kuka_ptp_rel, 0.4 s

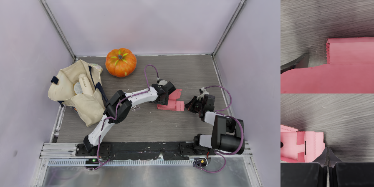R joints -13 75 16 15 -25 16, 279 -287 18, 73 26 -64, -10 -88 -47, 0. L joints -56 134 108 -45 -21 -43, 309 -93 20, 46 -5 -89, -16 -99 -3, 70. Camera -168 12 962, 50 1 -87, -1 -100 -2

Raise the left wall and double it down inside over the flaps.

R: PTP_REL {A1 1.59, A2 -0.10, A3 -0.30, A4 0.66, A5 1.01, A6 1.17}
L: GRIP(70.2)
